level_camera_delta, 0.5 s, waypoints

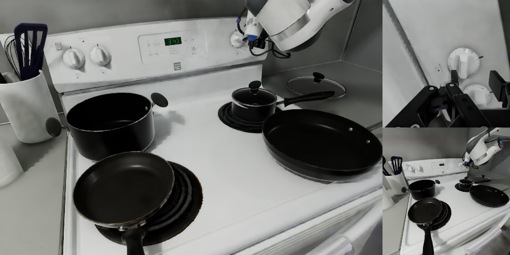R 184 155 835, -36 40 84, 18 -86 48, 45. Camera 398, -1 53 85, 100 2 0

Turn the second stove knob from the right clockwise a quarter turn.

R509499486498499499499
